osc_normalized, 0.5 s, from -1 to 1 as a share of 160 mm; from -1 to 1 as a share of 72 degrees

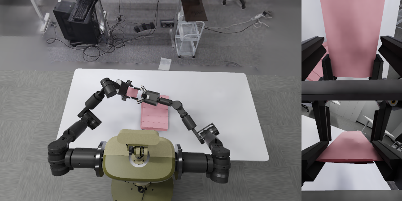R 527 89 209, 35 91 -20, 85 -23 47, 62. L 537 114 205, 33 -33 -88, 87 -25 42, 75. Camera -142 -41 1379, 46 0 -89, 4 -100 2

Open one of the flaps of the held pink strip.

[0.000, 0.000, 0.000, 0.000, 0.000, 0.000, -0.53, -0.073, 0.049, 0.170, 0.000, 0.000, 0.000, -1.00]
